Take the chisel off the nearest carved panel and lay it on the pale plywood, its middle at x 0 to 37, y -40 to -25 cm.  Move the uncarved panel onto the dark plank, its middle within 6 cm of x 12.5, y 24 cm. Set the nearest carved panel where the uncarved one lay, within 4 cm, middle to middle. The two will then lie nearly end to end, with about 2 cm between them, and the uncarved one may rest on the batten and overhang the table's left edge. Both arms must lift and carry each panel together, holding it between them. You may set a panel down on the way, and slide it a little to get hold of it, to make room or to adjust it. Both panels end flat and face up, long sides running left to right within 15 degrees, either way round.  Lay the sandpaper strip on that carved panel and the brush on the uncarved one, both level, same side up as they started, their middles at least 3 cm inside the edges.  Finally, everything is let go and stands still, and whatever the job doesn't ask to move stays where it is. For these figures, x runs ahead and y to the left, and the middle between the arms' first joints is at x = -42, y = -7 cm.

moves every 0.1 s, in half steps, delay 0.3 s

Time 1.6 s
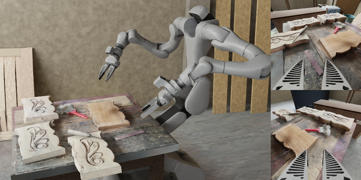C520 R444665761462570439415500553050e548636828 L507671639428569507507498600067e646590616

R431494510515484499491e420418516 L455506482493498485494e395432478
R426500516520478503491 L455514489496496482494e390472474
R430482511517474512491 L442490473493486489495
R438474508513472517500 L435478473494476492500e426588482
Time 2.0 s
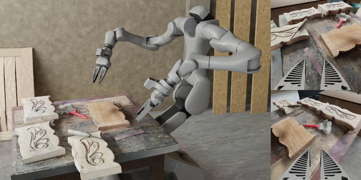C520 R434672760475579444409500542030e531625829 L504680640441580507507496600054e628582609

R457488502512470515493e465460496 L437478480496470492500e428604487
R460490501511470517495e469462498 L437476499499468497500e425592495
R453480507512470519494 L439472506499470502500e433544498
R460490505513468517500 L460488501502470501500
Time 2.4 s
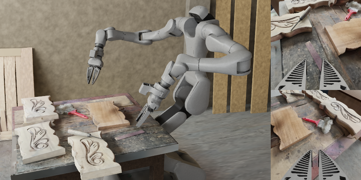C520 R426673761481584449403491521018e520616827 L501685636450586498493498600049e616586607

R463494496511468517495 L465490490500470500500
R468496495510470514500e471476481 L459474473497468503500e425388484
R480496495506482508500e480474495 L457464470495474507500e427392489
R470480500505486510500 L460466469496470505500e418388497
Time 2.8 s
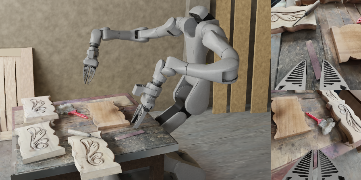C520 R419673763482586452402480501010e515612825 L498688640455589492477497597049e604592605

R477492500505484510500 L461464467496468505500e413386506
R482498498506482508500 L458464468496470505500e416394511
R487500500506486506500e486480493 L459462465494474506500e429408515
R488498498504488506494e488478498 L456460463493478508500e441424517
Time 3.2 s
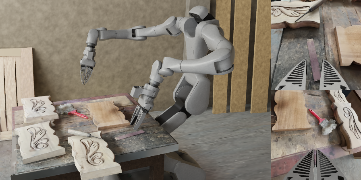C520 R415673763483587454405474486006e511609822 L497691640458590488467498594049e593580604

R481486500502490507494 L454460475495484509500
R484490498502490507500 L465474490498488506500
R488500498504488506500 L487496495500490500500
R494502500505492504500 L489496496500494500500
